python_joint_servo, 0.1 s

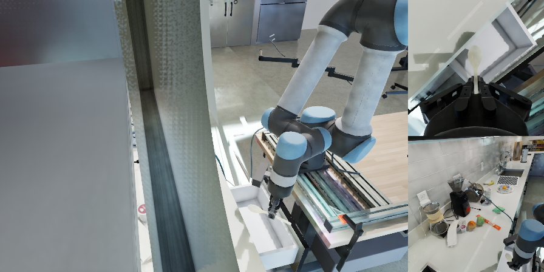R joints -159 -88 145 -150 -91 60, 269 242 37, 4 1 -100, -64 -77 -3, 9. Camera 631 762 774, -19 -79 -58, -97 24 0
arm.servo_j([-2.781, -1.531, 2.538, -2.620, -1.584, 1.052])
arm.gripper.move(0.009)

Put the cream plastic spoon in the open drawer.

arm.servo_j([-2.794, -1.566, 2.602, -2.653, -1.589, 1.022])
arm.gripper.move(0.000)
